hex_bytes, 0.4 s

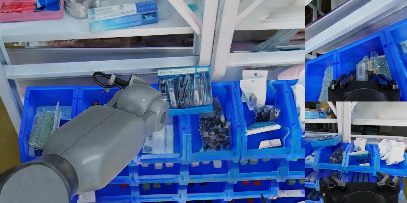R 264 884 405, -16 27 95, 98 -3 17, 89. L -132 929 617, -38 77 51, 87 49 -9, 25. Camera 968, 0 81 58, 100 0 0

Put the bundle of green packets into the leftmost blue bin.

800800800800800800000801800805800800800B65
